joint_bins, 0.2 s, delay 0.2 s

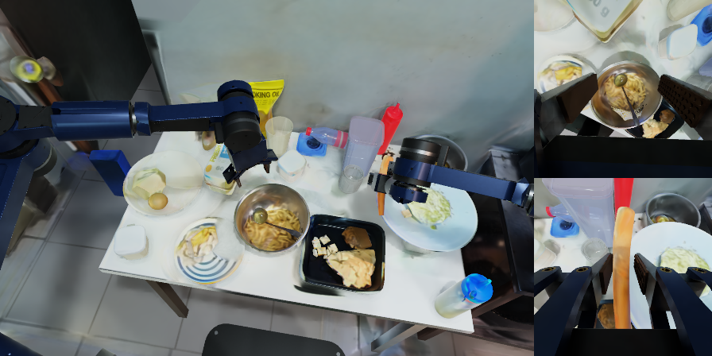R joints 1 53 -92 56 71 88, 576 -230 173, 63 -11 -77, -13 -99 4, 28. L joints -13 67 -77 -98 76 -108, 512 118 201, 17 -3 -99, 59 -80 12, 73. Camera 17 -1 931, 56 9 -82, 16 -99 0

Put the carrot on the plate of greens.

128 127 127 128 127 126 58 128 128 128 128 128 128 254
